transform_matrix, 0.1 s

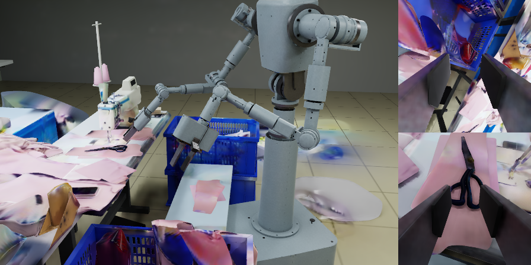R 681 -363 387, 67 -9 -74, -14 -99 0, 37. L 551 298 504, 53 6 -85, 84 9 53, 40. Base. Head -30 52. Camera 827 1523 1088, -26 -90 -34, -96 28 0
right matrix: 0.733 -0.138 0.666 0.681 -0.103 -0.990 -0.092 -0.363 0.672 -0.001 -0.741 0.387; gripper: 0.037
left matrix: -0.110 0.842 0.528 0.551 0.994 0.095 0.056 0.298 -0.003 0.531 -0.847 0.504; gripper: 0.040
base: 0.000 0.000 0.000
head: -0.522 0.908

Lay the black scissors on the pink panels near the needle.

right matrix: 0.733 -0.138 0.666 0.649 -0.103 -0.990 -0.092 -0.365 0.672 -0.001 -0.741 0.420; gripper: 0.035
left matrix: -0.108 0.842 0.529 0.551 0.994 0.094 0.054 0.298 -0.004 0.532 -0.847 0.504
head: -0.521 0.906
